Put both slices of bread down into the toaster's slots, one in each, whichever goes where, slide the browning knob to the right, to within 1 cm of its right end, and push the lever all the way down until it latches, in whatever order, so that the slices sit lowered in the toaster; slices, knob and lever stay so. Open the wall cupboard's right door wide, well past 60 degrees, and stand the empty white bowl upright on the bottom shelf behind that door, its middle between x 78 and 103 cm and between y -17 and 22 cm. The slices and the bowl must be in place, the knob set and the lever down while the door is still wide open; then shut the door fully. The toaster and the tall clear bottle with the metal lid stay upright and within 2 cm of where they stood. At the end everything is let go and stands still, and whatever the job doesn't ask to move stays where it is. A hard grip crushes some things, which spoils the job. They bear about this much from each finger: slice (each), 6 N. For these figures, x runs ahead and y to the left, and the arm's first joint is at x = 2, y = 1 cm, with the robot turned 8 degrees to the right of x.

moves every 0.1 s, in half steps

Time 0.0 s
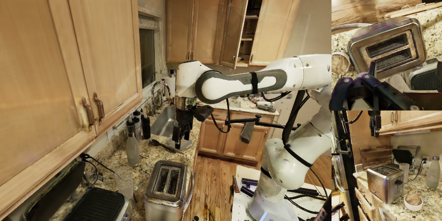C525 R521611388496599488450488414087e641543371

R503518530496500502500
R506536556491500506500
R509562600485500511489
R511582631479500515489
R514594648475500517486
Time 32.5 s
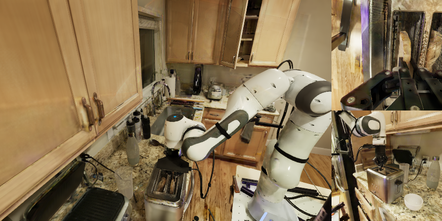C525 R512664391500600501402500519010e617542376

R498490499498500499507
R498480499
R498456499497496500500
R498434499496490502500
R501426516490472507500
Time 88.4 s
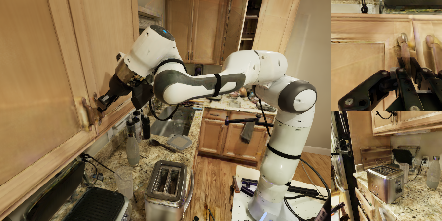C525 R444563380434572519472500404015e602545381

R484504498
R483504500
R486504499499502502514
R488504499499500502509
R502492494499500502517
R518484489500500500510
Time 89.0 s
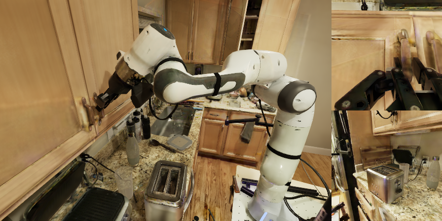C525 R443561381433571520472499404028e603545381

R544468480500500497508
R568452475
R574454480504500495500
R574464487507502493500
R555490493506502492500
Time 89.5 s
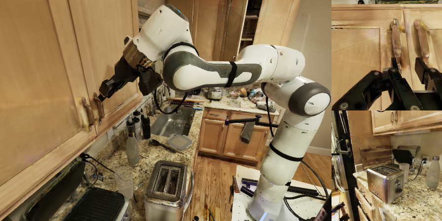C525 R451549377430569518472497404033e608544376

R538516498505500489500
R523532502505500489500
R516540505503498490500
R515540503503498490500
R513536502504498491500
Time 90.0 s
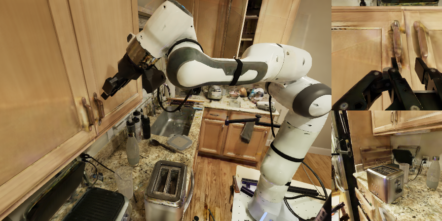C525 R453549377431570518472498404033e610543374

R513528499503500492500
R513518499504502495500
R510508500
R506500502
R502498504
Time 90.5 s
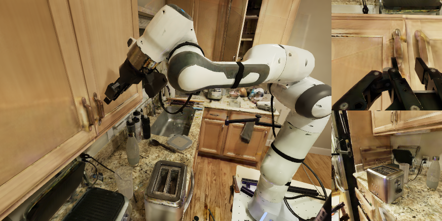C525 R455552376434572520472500404033e611543373

R499498504
R498498503
R496500502
R497500498
R495500496
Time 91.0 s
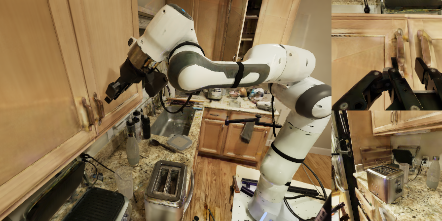C525 R455552377434572520471500404033e612543372

R496500495
R495500496
R497500498
R496500499
R496500499
R496500499
R496500499
R496498499
hold
R497498500
R497496500
R498496499
R498496499
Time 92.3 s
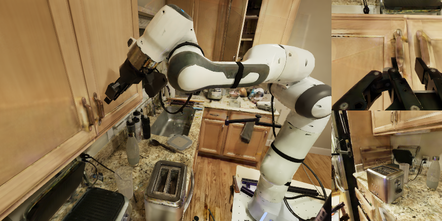C525 R455552377434572520471500404033e611543373

hold
hold
hold
hold
hold
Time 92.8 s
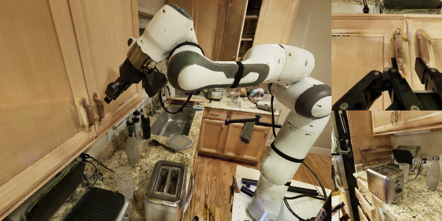C525 R455552377434572520471500404033e611543373

hold
hold
hold
hold
hold
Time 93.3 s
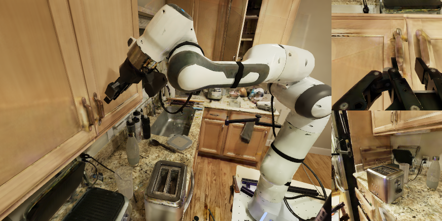C525 R455552377434572520471500404033e611543373

hold
hold
hold
hold
hold
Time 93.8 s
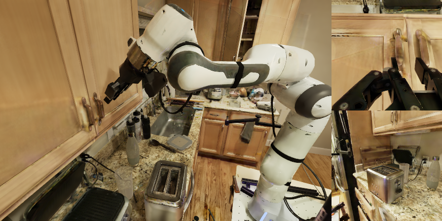C525 R455552377434572520471500404033e611543373

done
